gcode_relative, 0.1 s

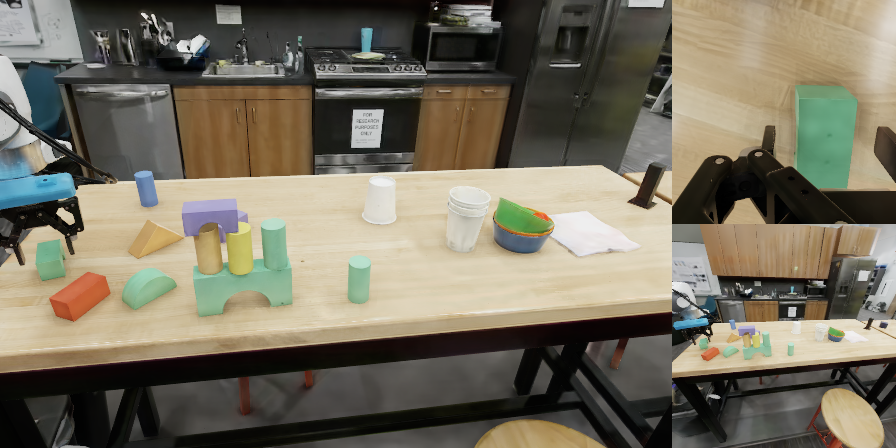R 550 86 32, 0 0 -100, -55 84 0, 72. Camera -56 -476 487, 87 7 -50, 9 -100 3

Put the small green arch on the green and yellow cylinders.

G91 G1 X0.0 Y0.0 Z0.0 A0.0 B0.0 C0.0 S72.4
